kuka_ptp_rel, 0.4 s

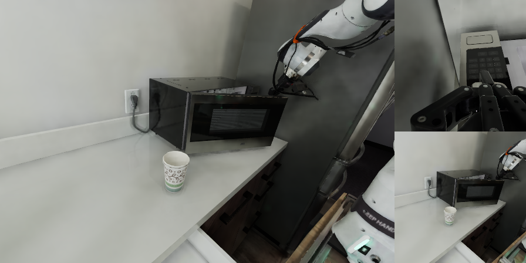R joints -9 17 -25 -112 44 147 -69, 606 -357 247, 50 -2 -86, -3 100 -4, 0. Camera 61 602 449, 70 -58 -42, -59 -80 12

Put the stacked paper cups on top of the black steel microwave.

PTP_REL {A1 5.50, A2 -5.00, A3 -1.64, A4 11.39, A5 -20.83, A6 -21.37, A7 20.83}
GRIP(0.3)
